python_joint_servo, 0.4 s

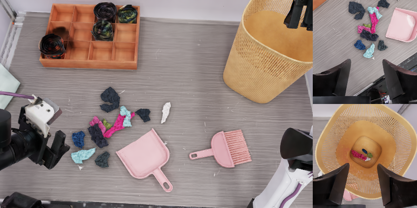R joints -11 120 152 -74 -8 -7, 480 -378 347, 75 1 -66, 0 -100 -1, 63. L joints -15 41 50 -54 14 13, 186 219 204, 61 -42 -68, -56 -83 0, 70. Camera 4 -33 863, 40 1 -92, 5 -100 2
right.servo_j([-0.195, 2.089, 2.655, -1.295, -0.144, -0.120])
right.gripper.move(0.063)
left.servo_j([-0.269, 0.709, 0.875, -0.934, 0.242, 0.226])
left.gripper.move(0.070)

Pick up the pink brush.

right.servo_j([-0.127, 1.880, 2.444, -1.345, -0.161, -0.335])
